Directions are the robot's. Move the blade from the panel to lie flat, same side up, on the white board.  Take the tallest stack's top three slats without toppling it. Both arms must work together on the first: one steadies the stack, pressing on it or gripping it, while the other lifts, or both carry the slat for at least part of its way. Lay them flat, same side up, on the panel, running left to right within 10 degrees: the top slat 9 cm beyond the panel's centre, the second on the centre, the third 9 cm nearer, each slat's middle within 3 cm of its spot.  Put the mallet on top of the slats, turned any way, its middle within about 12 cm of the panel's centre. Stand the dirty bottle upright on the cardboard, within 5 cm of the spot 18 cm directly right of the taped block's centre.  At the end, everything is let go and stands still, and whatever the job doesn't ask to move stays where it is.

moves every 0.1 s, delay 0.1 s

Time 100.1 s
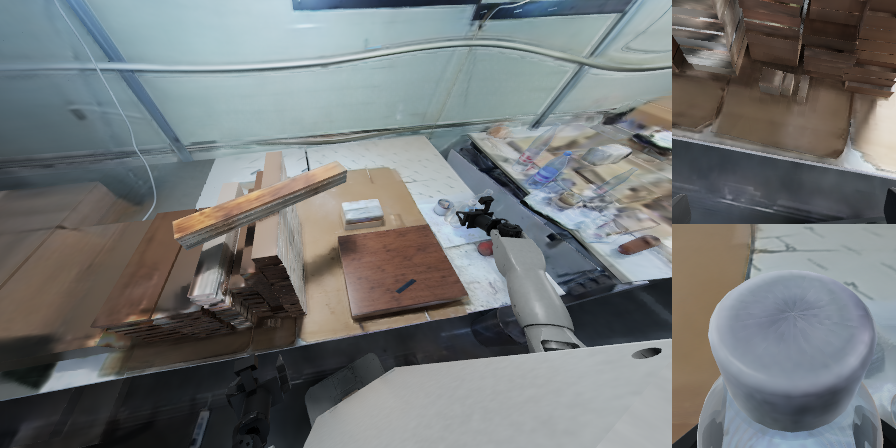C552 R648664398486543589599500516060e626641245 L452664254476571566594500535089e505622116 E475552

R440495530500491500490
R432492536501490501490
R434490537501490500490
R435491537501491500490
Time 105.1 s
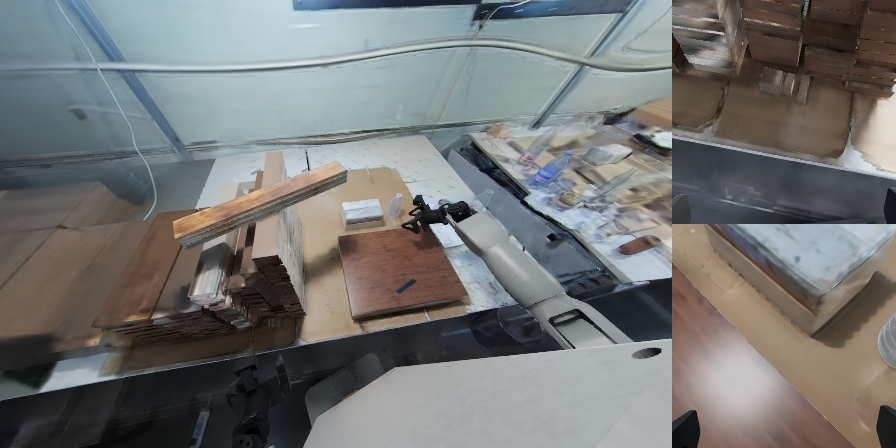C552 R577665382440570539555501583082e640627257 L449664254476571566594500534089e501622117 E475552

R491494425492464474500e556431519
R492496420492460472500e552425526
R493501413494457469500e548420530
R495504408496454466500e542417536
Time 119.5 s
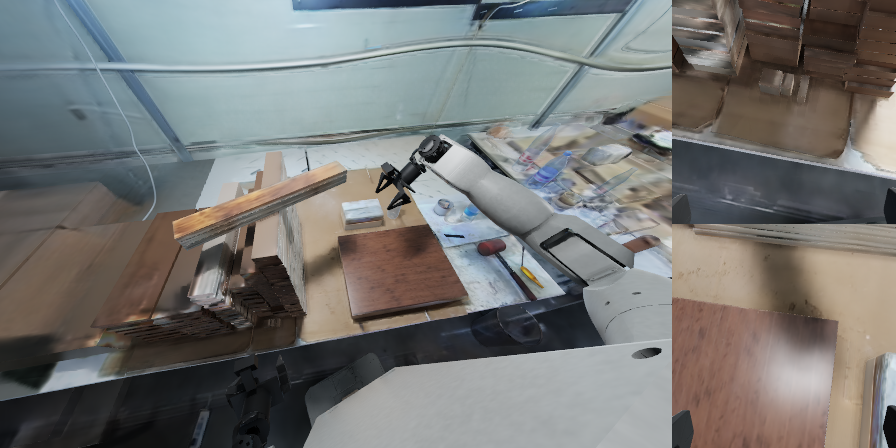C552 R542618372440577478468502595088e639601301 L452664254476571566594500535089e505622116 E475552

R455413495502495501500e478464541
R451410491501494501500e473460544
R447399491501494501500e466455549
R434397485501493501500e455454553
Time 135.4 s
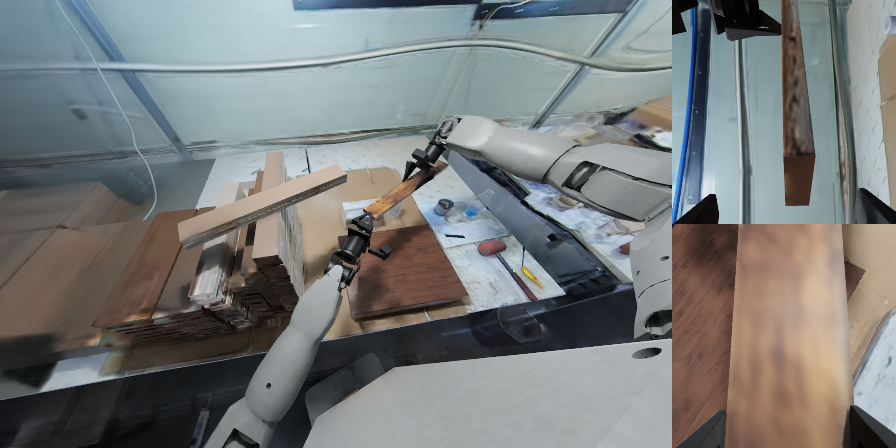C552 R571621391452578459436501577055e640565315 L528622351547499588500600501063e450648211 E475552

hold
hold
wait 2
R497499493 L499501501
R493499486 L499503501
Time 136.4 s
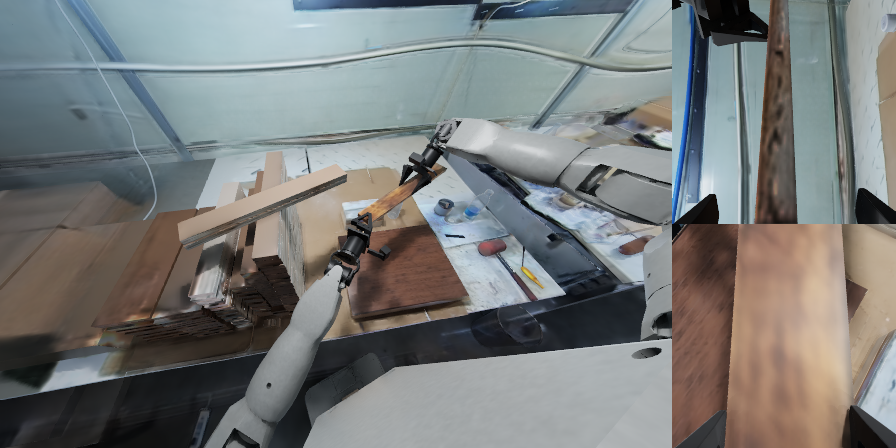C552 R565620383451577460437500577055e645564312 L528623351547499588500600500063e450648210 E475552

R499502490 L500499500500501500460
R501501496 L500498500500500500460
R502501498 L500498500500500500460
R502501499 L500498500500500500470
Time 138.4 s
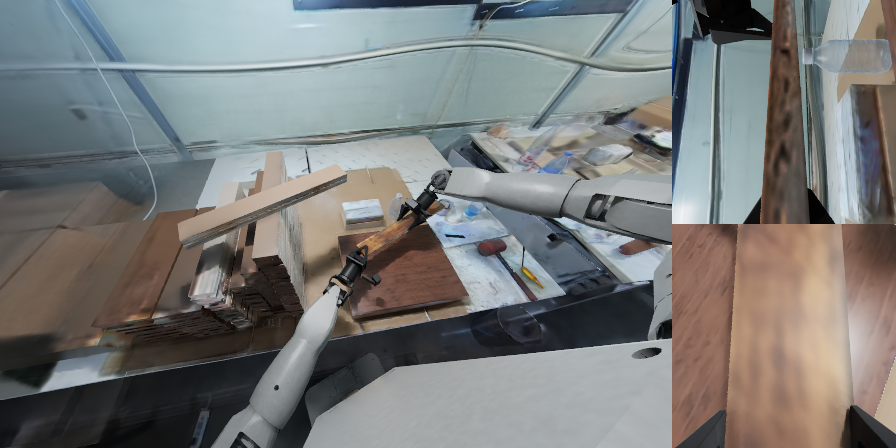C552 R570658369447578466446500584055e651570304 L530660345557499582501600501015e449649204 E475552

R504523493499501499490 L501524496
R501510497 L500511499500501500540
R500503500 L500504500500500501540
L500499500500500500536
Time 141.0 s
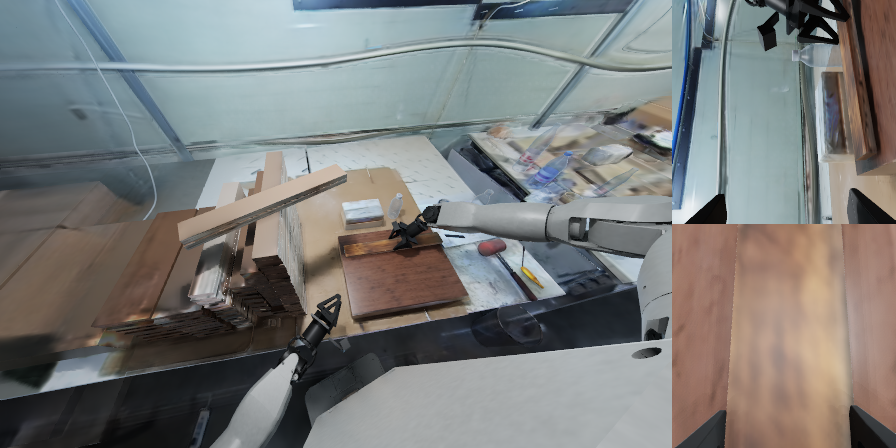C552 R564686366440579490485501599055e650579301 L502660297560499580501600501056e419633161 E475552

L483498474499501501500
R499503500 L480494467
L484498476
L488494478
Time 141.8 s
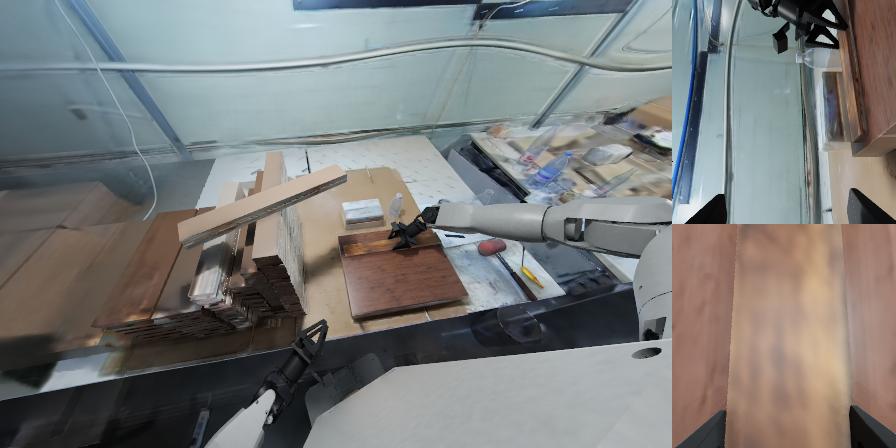C552 R563687366439579490485501599055e649580302 L492658279561500579500600500056e407618148 E475552

L499499501
L499498501
L499498501
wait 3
R500499500500501500515
R500499500500501500515
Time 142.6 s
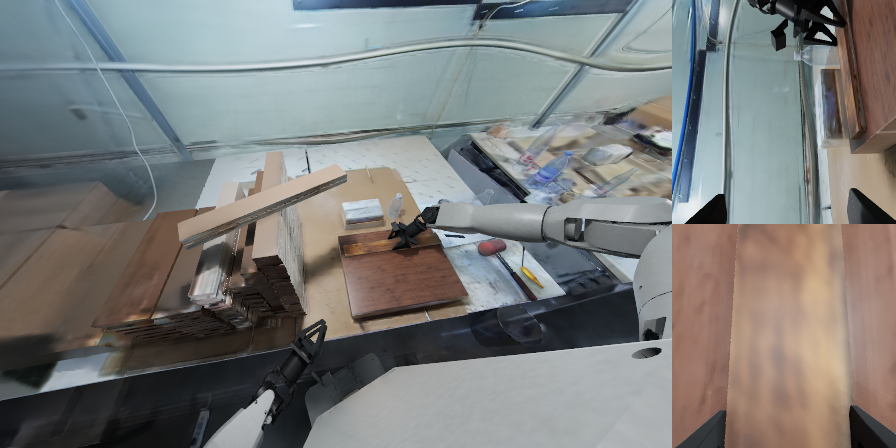C552 R563687366439579491485500599055e649580302 L491658279561500579500600500056e407618148 E475552

R500498499500500500514
R500498499
hold
hold
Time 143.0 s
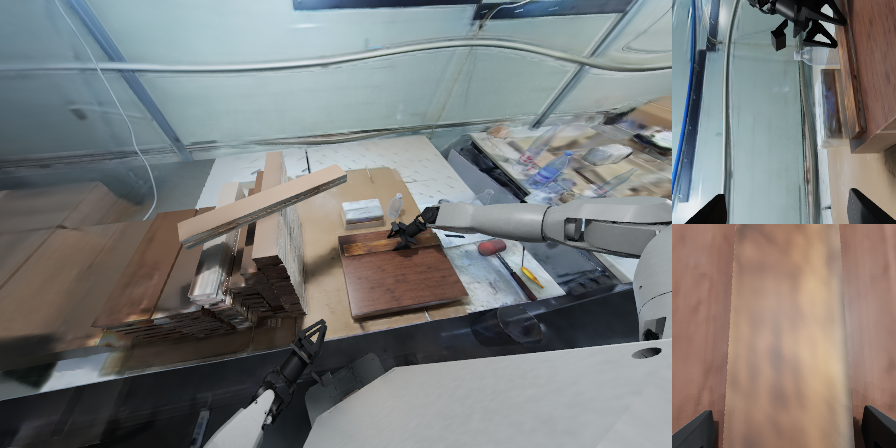C552 R563687367439579491486500599068e649580301 L491658279561500579500600500056e407618148 E475552

hold
R500486499
R499472500
R494450504500498501500
R488433511501497501500
R469431518501492502521
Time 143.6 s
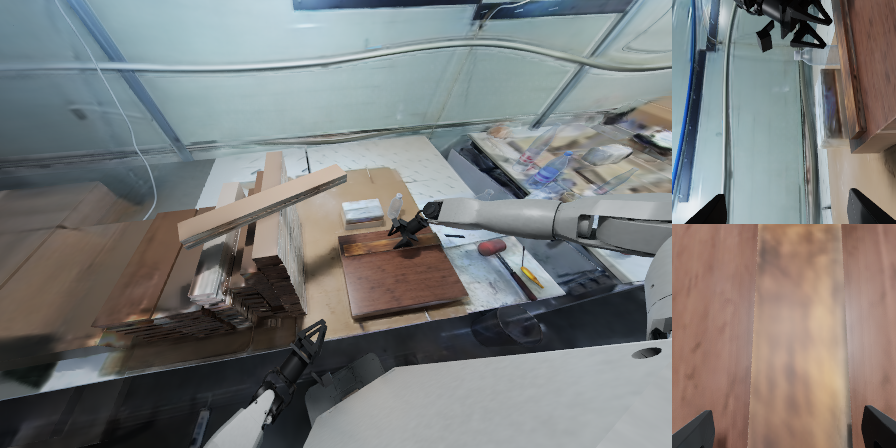C552 R562680365440579489484502599068e652577300 L491658279561500579500600500056e407618148 E475552

R454438521501488503521
R448441517501488502513
R447438510501489502500
R458430504501492502500e487496513
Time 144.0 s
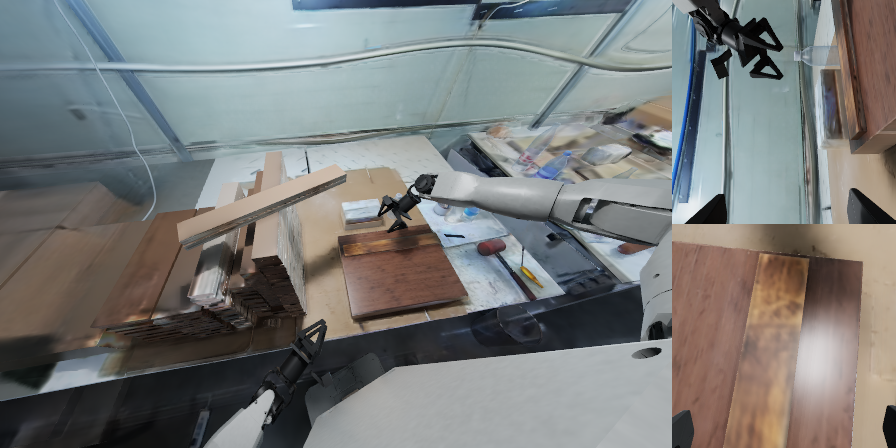C552 R546653371440577480470502595088e647573306 L491658279561500579500600500056e407618148 E475552

R468426501501495501500e493493508
R474428496501497500500
R477436490499496499500
R474429494500496500500
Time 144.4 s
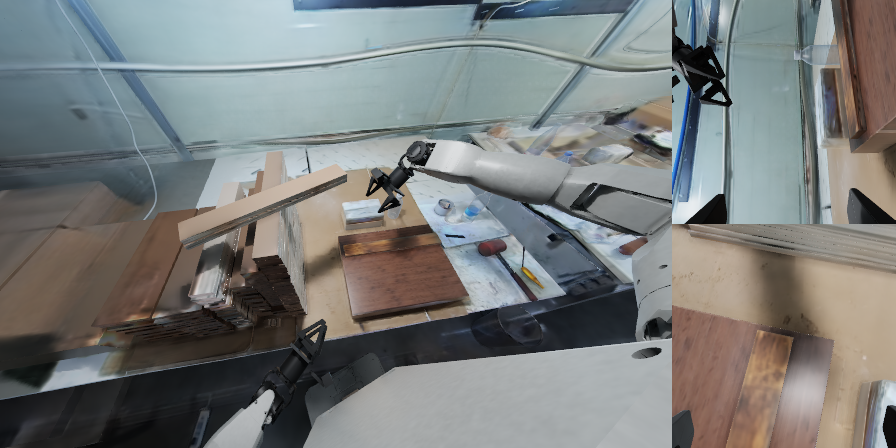C552 R533625371441577476463501593088e644570311 L491658279561500579500600500056e407618148 E475552

R472422499502496501500
R468419497502496502500
R468424493501495501500e477491519
R461431490501495501500e470493523
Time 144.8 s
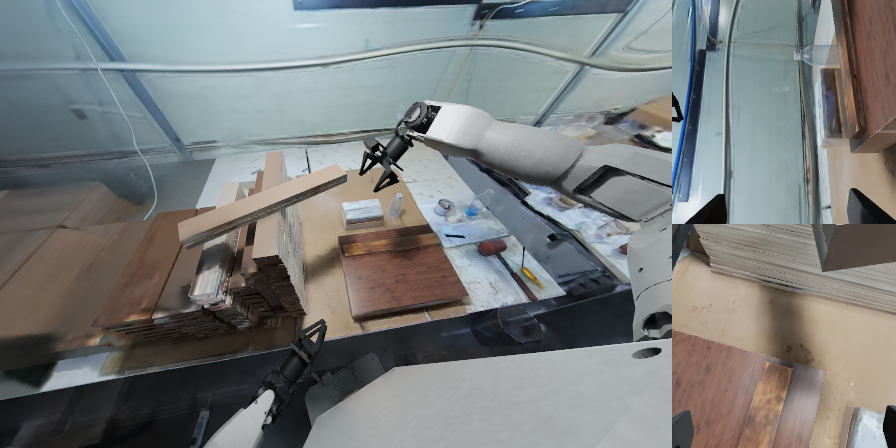C552 R524596370442577473459501591088e639565316 L491658279561500579500600500056e407618148 E475552

R453440486501495501500
R442461477500495499500
R433468474500495500500
R427480470501495500500
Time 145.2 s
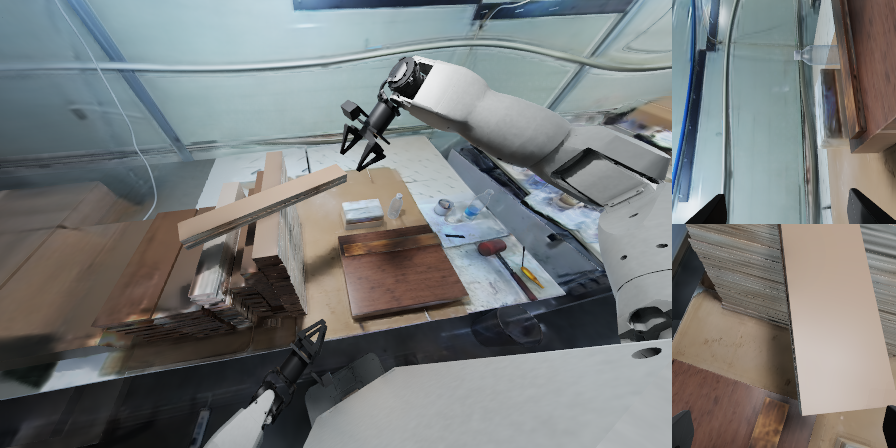C552 R506576364443576470455501589088e626563325 L491658279561500579500600500056e407618148 E475552

R425492467501496500500
R426499466500496500500
R426500465500495500500
R429500466500496500500
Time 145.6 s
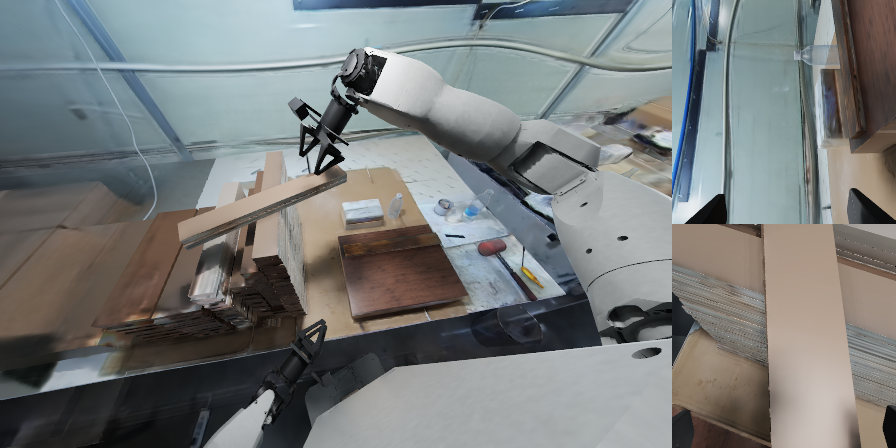C552 R479573353444576468451501587088e606564334 L491658279561500579500600500056e407618148 E475552

R430499469500496500500
R450503477500497500500
R468510486
R488509495
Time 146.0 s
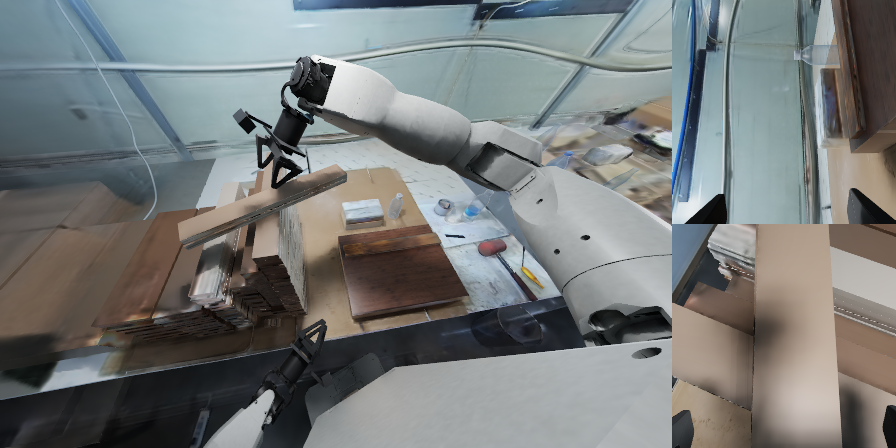C552 R458573343445576465447501585088e588565338 L491658279561500579500600500056e407618148 E475552

R498504503
R501502503
R501501503
R501501502
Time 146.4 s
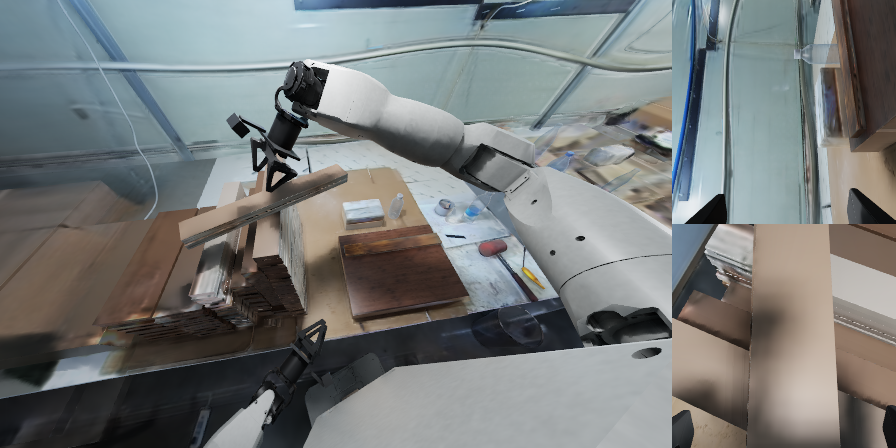C552 R455575342445576466447500585088e585566338 L491658279561500579500600500056e407618148 E475552

R501501502
R501501502
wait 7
R500504500
R500510500
R500517501
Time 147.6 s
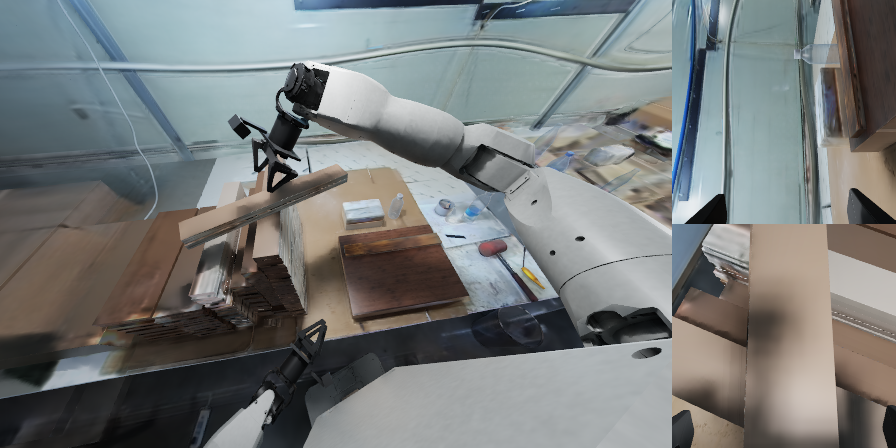C552 R455576342445576466448500585088e585567338 L491658279561500579500600500056e407618148 E475552

R500521500
R499520499
R500518499e504500499
R500515499e505498500
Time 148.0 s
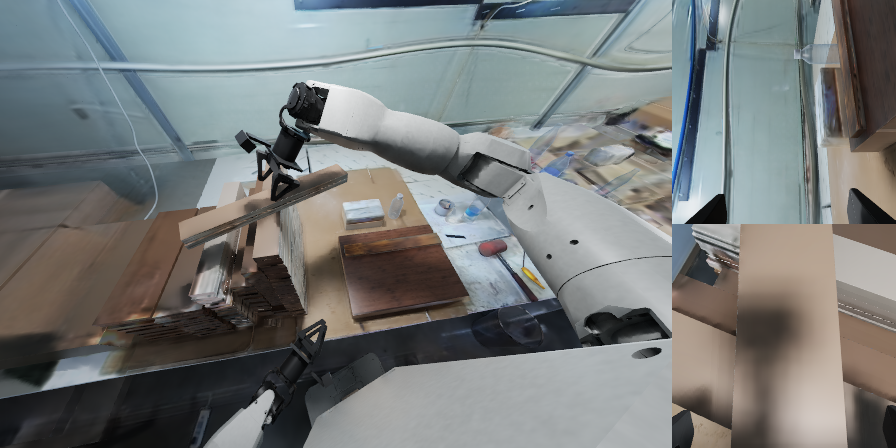C552 R455585343445577466448500585088e586570337 L491658279561500579500600500056e407618148 E475552

R501511499
R499503500
R499502499
hold
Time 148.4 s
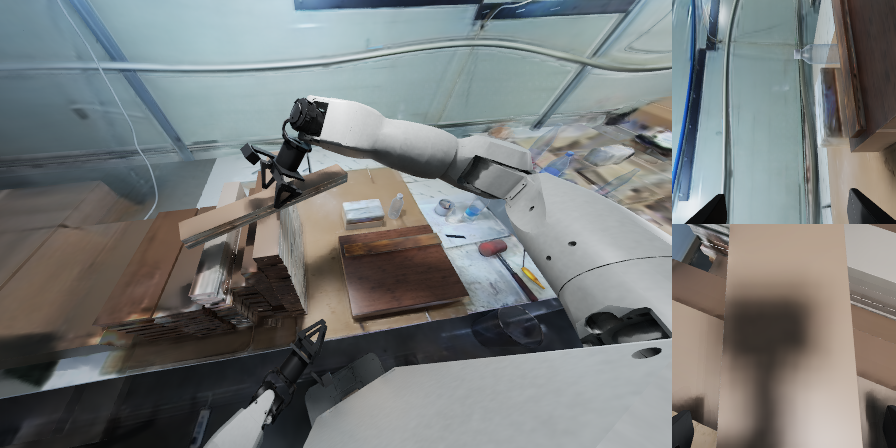C552 R455590343446577466448501585088e587571337 L491658279561500579500600500056e407618148 E475552

R499499498
R499497499
R499497499
R499496498
R499496498
R499497499
R499498499
R500497500
R500498499
R500498500
hold
R500498499
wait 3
R500499500500500500460
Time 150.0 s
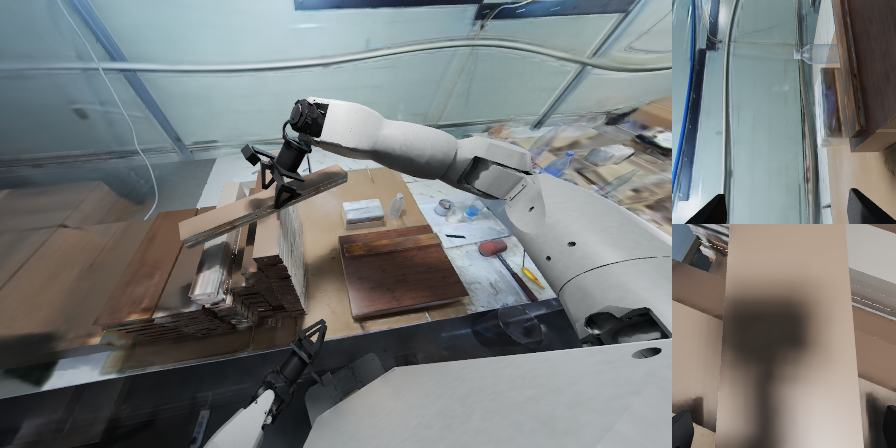C552 R455591343446577466448501585088e587571337 L491658279561500579500600500056e407618148 E475552

R500499500500500500460
R500498500500500500460
R500499501501500500460
R500499501501500500460
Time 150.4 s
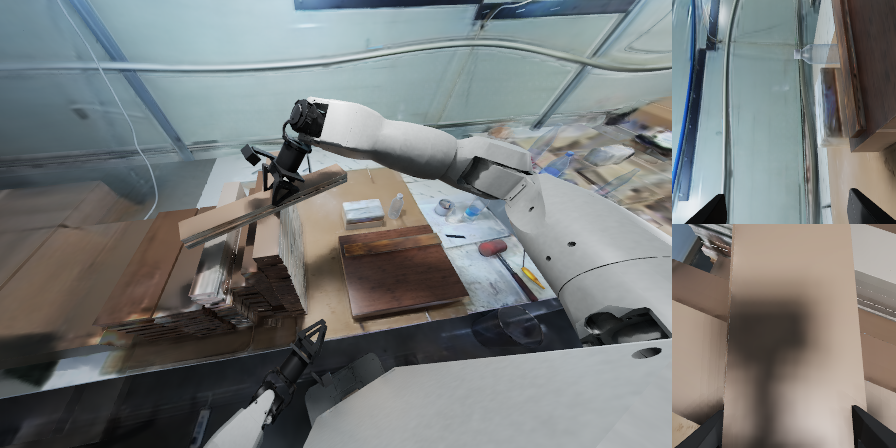C552 R455591343446577466447501585056e587571337 L491658279561500579500600500056e407618148 E475552

R500499500500500500460
hold
R500487500
R500475501
R500468501
R498462501
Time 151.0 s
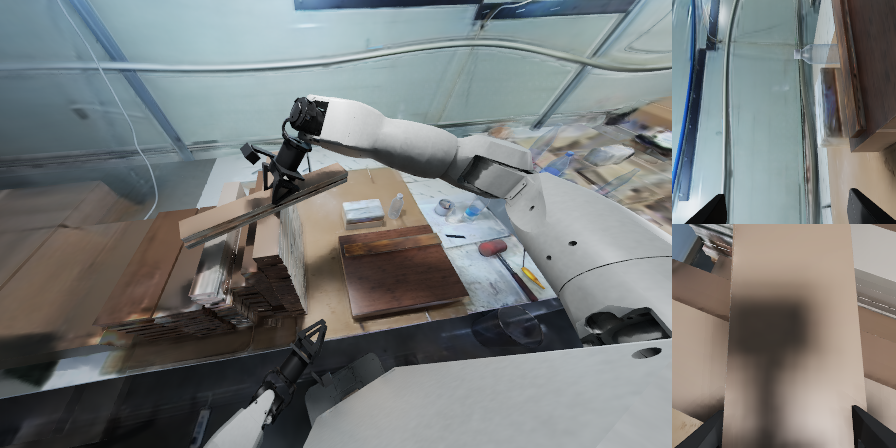C552 R455589343447577466448502585056e587570337 L491658279561500579500600500056e407618148 E475552

R498472501
R498485499
R499495498
R499496498
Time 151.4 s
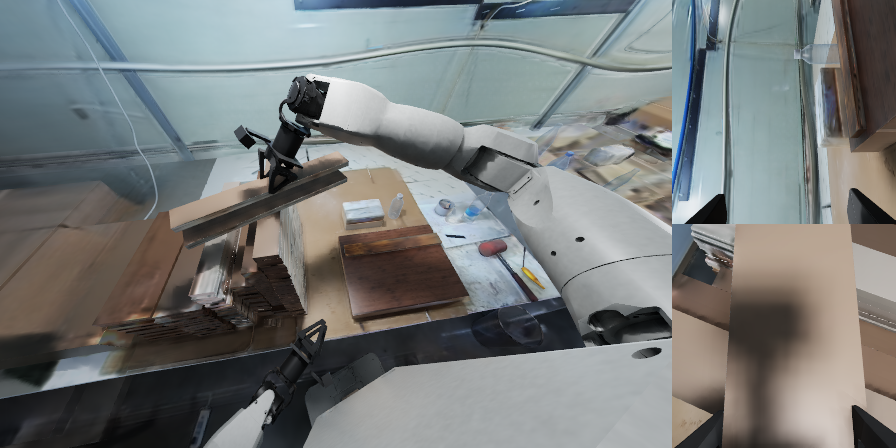C552 R455581344446577467448500585056e587566338 L491658279561500579500600500056e407618148 E475552

R499496498
R499496499
R499497500
R500497500
R500497500
R500497500
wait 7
R511499505
R523499509
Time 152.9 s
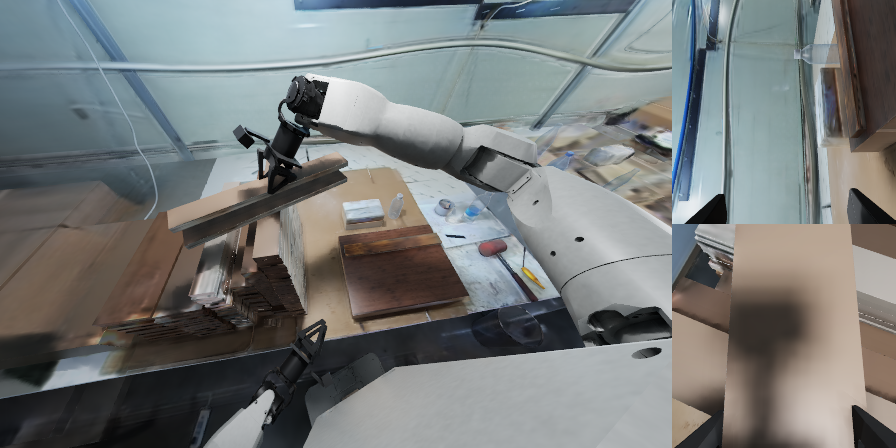C552 R455581343446577466448501585056e588566338 L491658279561500579500600500056e407618148 E475552

R545499519
R561499527
R571500532
R574501533
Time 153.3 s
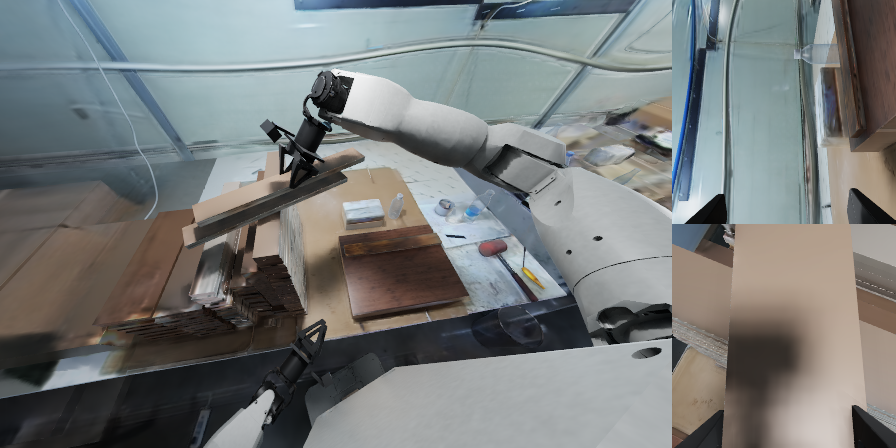C552 R471580349446577465446501584056e600565335 L491658279561500579500600500056e407618148 E475552

R574503530
R574503529
R573502530
R573502530
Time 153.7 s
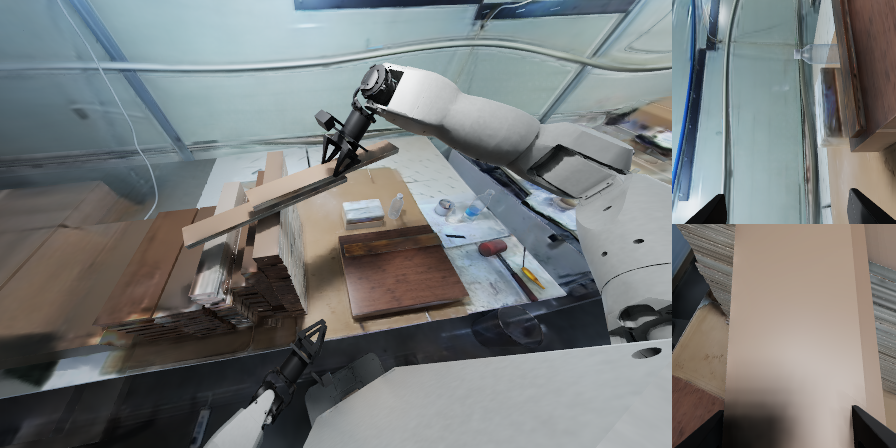C552 R495580358446576465447501585056e618563329 L491658279561500579500600500056e407618148 E475552

R573502531
R574503531
R574503531
R574502530
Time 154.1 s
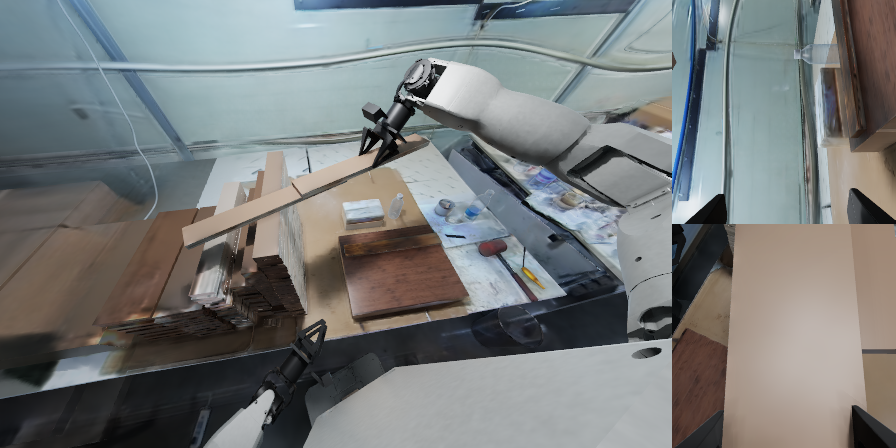C552 R522579368446576465446500584056e634560321 L491658279561500579500600500056e407618148 E475552

R573505529
R573508527501503500490
R571521520500506500490
R569531512499508499490
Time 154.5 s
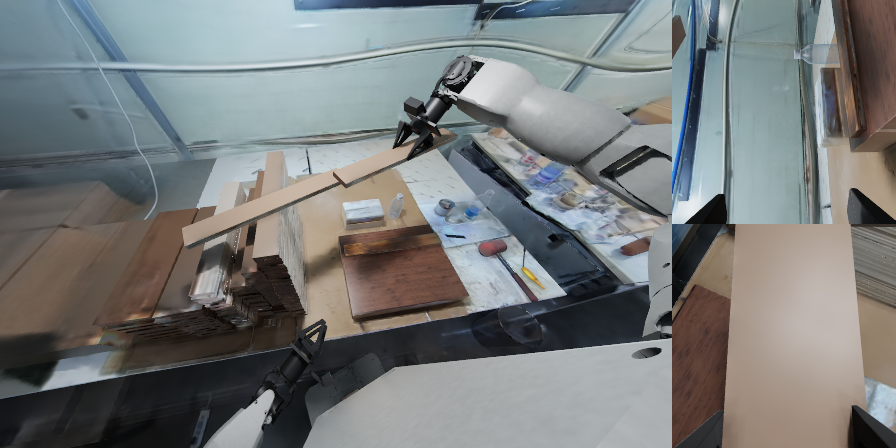C552 R552581380445577467447498585056e645558312 L491658279561500579500600500056e407618148 E475552

R561548500498510499490
R553560493499512499490
R541568482498512499490
R533570476498511498490
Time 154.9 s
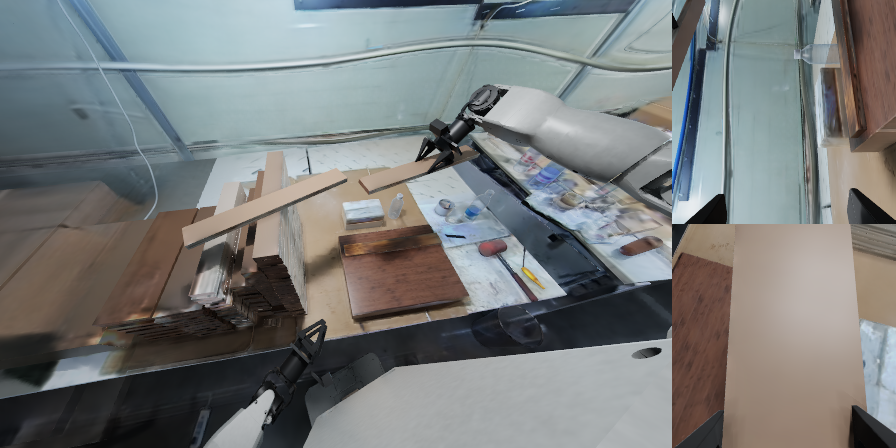C552 R573598381441577475459498591056e657558300 L491658279561500579500600500056e407618148 E475552

R522569472498511499490
R515569470499510499490
R507568467499508499490
R501569465498507499490
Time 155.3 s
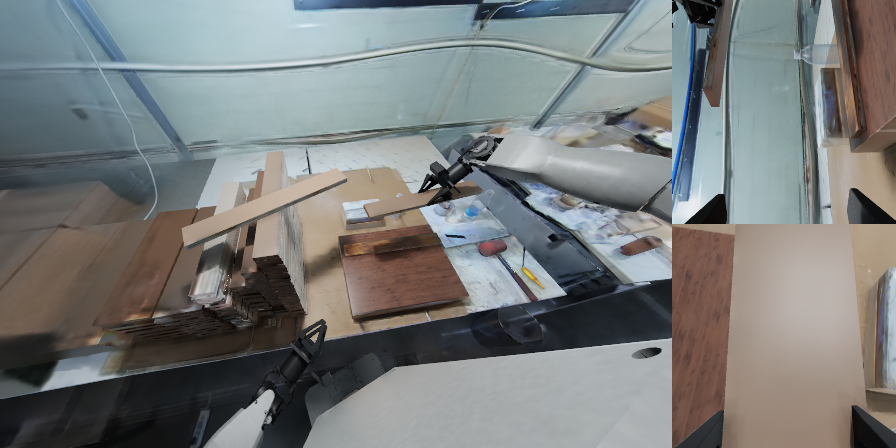C552 R580625372438577485474498596056e664557289 L491658279561500579500600500056e407618148 E475552

R491566463498505499490
R484564462499504499490
R479563461499502499490
R475564460498502499490
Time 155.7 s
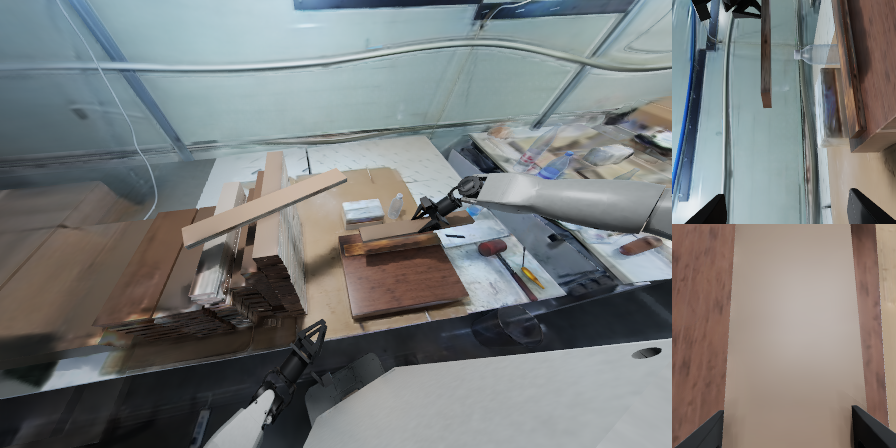C552 R577648362438578490482499598056e666559286 L491658279561500579500600500056e407618148 E475552

R474564460498501499490
R475563461499501499490
R484556472e489529506
R492549482e489529504
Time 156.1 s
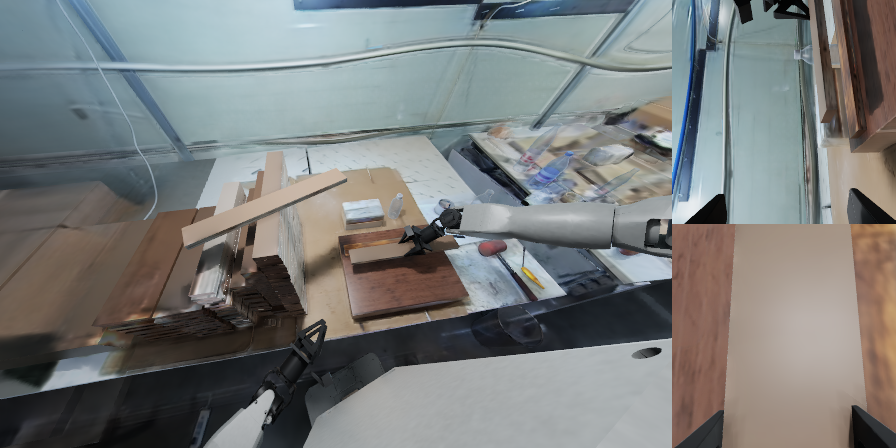C552 R568672349439579492486499599056e663566289 L491658279561500579500600500056e407618148 E475552

R499540492e491525503
R505541494e492522502
R505535489e494517501
R502523487
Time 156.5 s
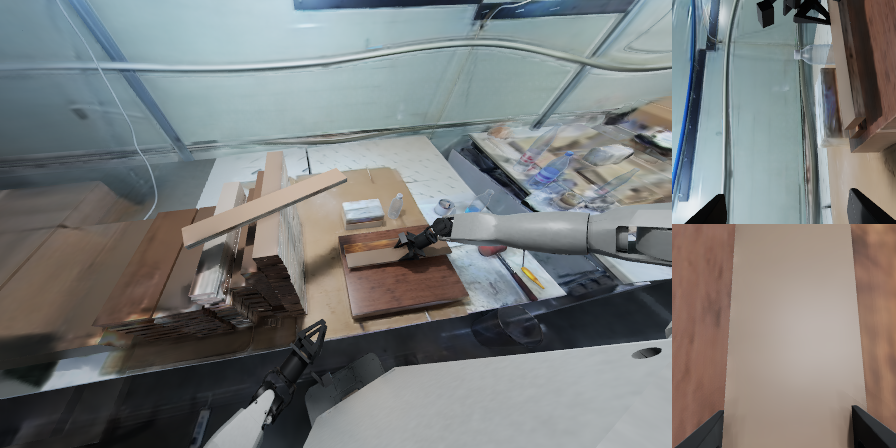C552 R566684348439579494486497599056e660573291 L491658279561500579500600500056e407618148 E475552

R500509491
hold
R503501500
R503501499
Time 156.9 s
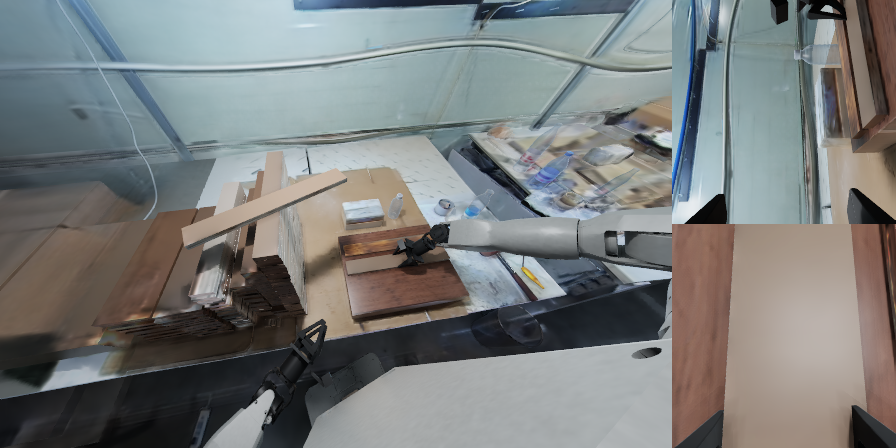C552 R565689345439578491485500599056e658576292 L491658279561500579500600500056e407618148 E475552

R503500499
R502500498
R502500498
R502500499
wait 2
R501499499500501500515
R501499500500501500515
R501499500500500500514
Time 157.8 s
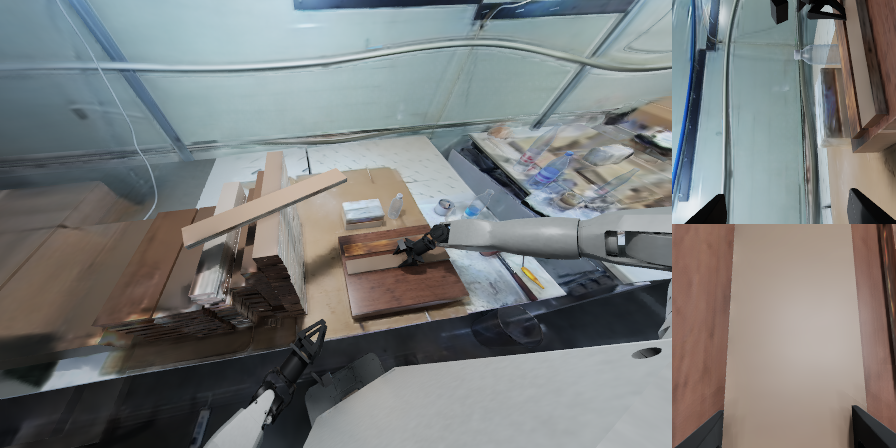C552 R565689345439578491485499599056e658576292 L491658279561500579500600500056e407618148 E475552

hold
hold
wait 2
R500487499
R499474499
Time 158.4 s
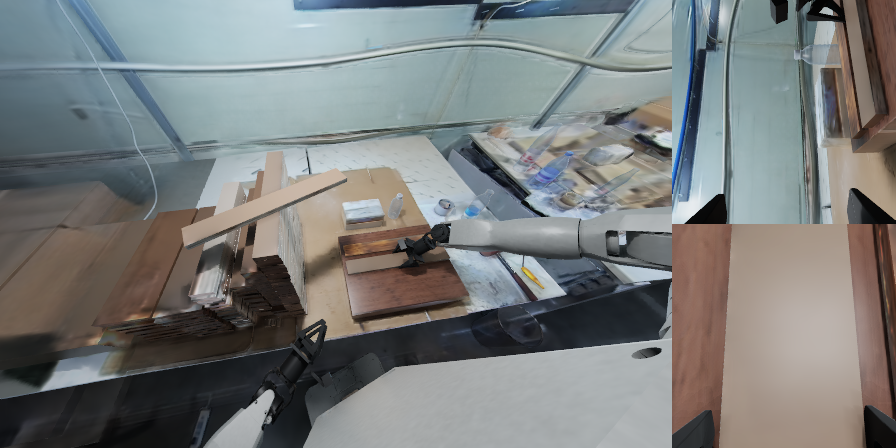C552 R566688346439578492485499599068e659575291 L491658279561500579500600500056e407618148 E475552

R498450503500499500500
R497432510500498500500
R490422521501494501521
R484424527502491502521
